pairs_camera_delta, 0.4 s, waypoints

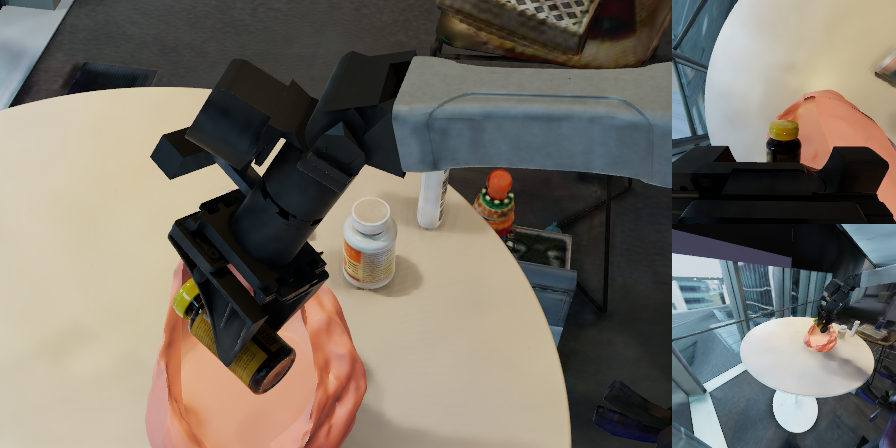R -73 98 809, -50 63 59, 56 -28 78, 46. Camera 818, 0 -67 -74

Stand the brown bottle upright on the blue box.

position x=-2 y=-74 z=-10 rotation rx=+6.6 ry=-23.2 rz=+2.3 grip=-46
